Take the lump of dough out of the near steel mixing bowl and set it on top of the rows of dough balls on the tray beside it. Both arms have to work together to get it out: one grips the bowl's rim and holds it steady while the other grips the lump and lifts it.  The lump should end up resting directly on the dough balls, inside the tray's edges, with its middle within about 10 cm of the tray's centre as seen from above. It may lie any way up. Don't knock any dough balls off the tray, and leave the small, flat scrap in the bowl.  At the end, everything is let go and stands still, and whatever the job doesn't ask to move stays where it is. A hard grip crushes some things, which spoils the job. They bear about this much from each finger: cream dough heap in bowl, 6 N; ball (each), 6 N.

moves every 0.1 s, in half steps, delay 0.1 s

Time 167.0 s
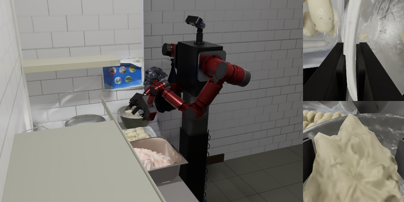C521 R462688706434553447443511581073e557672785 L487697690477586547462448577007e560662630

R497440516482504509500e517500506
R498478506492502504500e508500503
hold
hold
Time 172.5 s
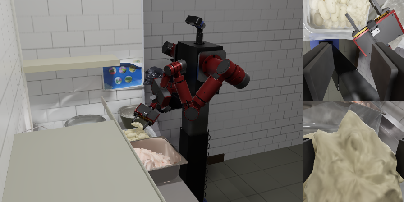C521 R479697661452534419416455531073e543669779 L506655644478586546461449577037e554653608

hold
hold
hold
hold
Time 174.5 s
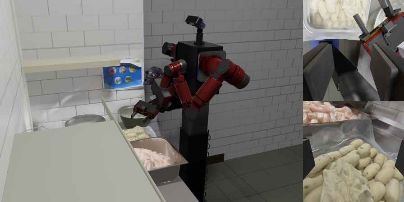C521 R478684665451523416413486547078e549671781 L506655644478586546461449577037e554653608

R472422562450518461500e542506519
R476440557462514470500e533504516
R484466539477510481500e519502511
R495488515491504495500e509500505
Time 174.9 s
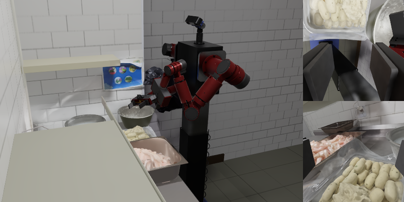C521 R472668676445509417420524555078e557672785 L506655644478586546461449577037e554653608

hold
hold
hold
hold
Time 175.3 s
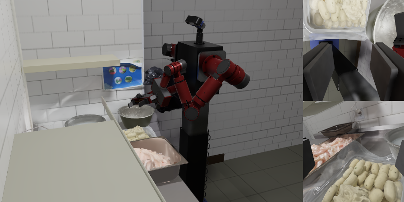C521 R472668677444508417421526556078e558672785 L506655644478586546461449577037e554653608

hold
hold
hold
hold
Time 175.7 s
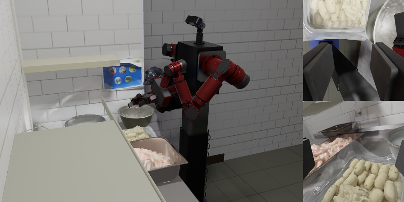C521 R472668677444508417421526556078e558672785 L506655644478586546461449577037e554653608

hold
hold
hold
hold
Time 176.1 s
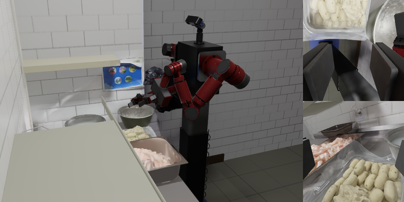C521 R472668677444508417421526556078e558672785 L506655644478586546461449577037e554653608

hold
hold
hold
hold
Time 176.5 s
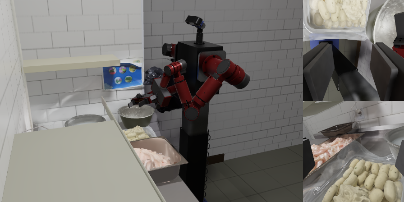C521 R472668677444508417421526556078e558672785 L506655644478586546461449577037e554653608

done
